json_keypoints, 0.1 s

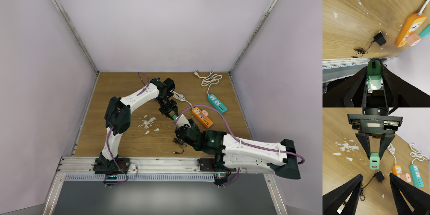R 179 -93 177, 75 25 -62, 53 -79 32, 56. L 247 -58 138, -39 -52 -75, 53 -80 28, 26. Camera -114 17 849, 51 0 -86, 1 -100 0
{"right": {"points": [89.6, -123.4, 251.6, 159.0, -63.6, 165.3, 199.1, -123.3, 189.6]}, "left": {"points": [294.3, 4.4, 229.0, 259.3, -76.9, 144.8, 234.8, -40.1, 132.0]}}

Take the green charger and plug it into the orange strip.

{"right": {"points": [90.3, -122.4, 250.1, 160.2, -62.7, 163.9, 200.6, -123.5, 189.1]}, "left": {"points": [295.0, 1.7, 228.5, 254.8, -76.7, 145.4, 237.4, -50.6, 135.6]}}
